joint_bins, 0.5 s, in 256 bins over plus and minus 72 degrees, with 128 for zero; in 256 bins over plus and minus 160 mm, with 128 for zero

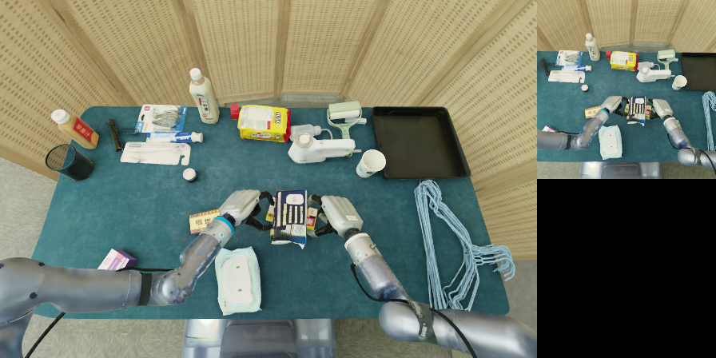R joints 46 -80 9 -101 -37 55 -18, 407 -128 91, -1 80 -60, 99 -6 -10, 58, tips -13 87 138, -20 137 150, -25 79 87, -35 84 69, -49 88 54. L joints -69 -95 -15 -91 21 49 15, 415 -20 92, -9 -73 -68, 99 -3 -10, 57, tips -13 77 141, -4 124 160, 12 71 98, 28 78 86, 43 82 74. Camera 267 -13 765, 36 0 -93, 3 -100 1

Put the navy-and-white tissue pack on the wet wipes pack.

134 111 121 99 130 156 99 156 128 128 128 128 128 128 128 128 128 128 128 128 128 128 128 167 126 156 73 158 191 140 148 128 128 128 128 128 128 128 128 128 128 128 128 128 128 128
